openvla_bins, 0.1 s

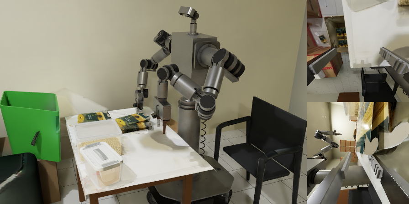R -88 62 2254, 18 47 -86, -14 88 45, 32. L 41 134 1546, -2 94 35, -31 -33 89, 78. Camera 908, 0 -94 -34

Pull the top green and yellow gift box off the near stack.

128 128 128 128 128 128 36 128 128 128 128 128 128 254
